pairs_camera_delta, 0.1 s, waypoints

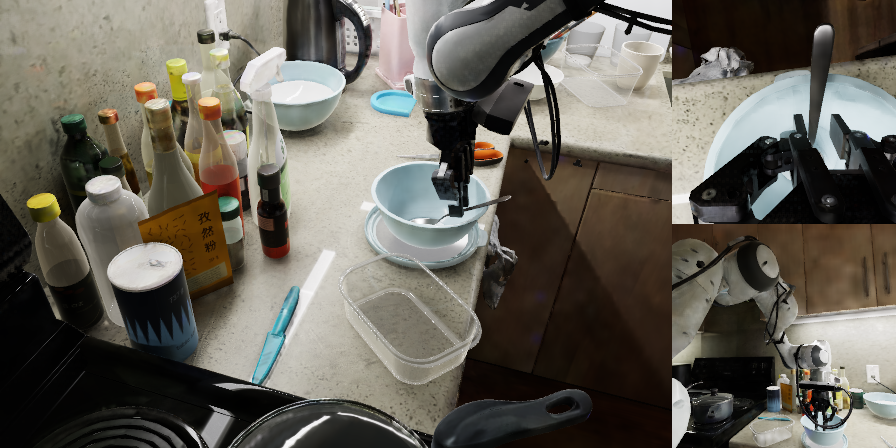R 191 -30 887, 20 83 52, -44 55 -71, 27. Camera 593, 0 -79 -61

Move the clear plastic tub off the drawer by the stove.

position x=-8 y=-34 z=-25 rotation rx=-0.1 ry=+0.1 rz=-0.5 grip=-1
